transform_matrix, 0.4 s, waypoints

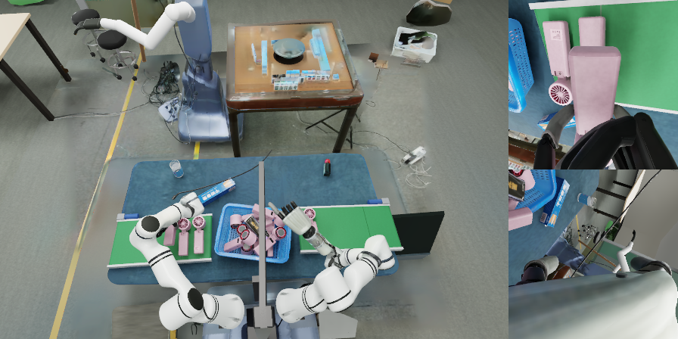R 340 -93 369, 70 63 -34, 1 46 89, 86, tips -1 77 139, -12 150 155, -14 79 84, -31 80 76, -48 86 70. L 372 378 175, 28 -27 -92, 7 96 -26, 45, tips 16 87 129, 34 131 146, 27 79 92, 41 82 81, 57 89 63. Camera -125 12 1394, 54 -3 -84, -8 -100 -2
right matrix: -0.716 0.014 0.698 0.340 0.623 0.464 0.630 -0.093 -0.315 0.886 -0.341 0.369; gripper: 0.086; thumb: -0.001 0.077 0.139; index: -0.012 0.150 0.155; middle: -0.014 0.079 0.084; ring: -0.031 0.080 0.076; little: -0.048 0.086 0.070
left matrix: -0.958 0.073 0.276 0.372 -0.005 0.962 -0.272 0.378 -0.286 -0.262 -0.922 0.175; gripper: 0.045; thumb: 0.016 0.087 0.129; index: 0.034 0.131 0.146; middle: 0.027 0.079 0.092; ring: 0.041 0.082 0.081; little: 0.057 0.089 0.063

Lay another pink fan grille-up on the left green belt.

right gripper: 0.092; index: -0.012 0.149 0.155
left matrix: -0.920 0.027 0.391 0.362 0.016 0.999 -0.031 0.417 -0.391 -0.023 -0.920 0.109; gripper: 0.000
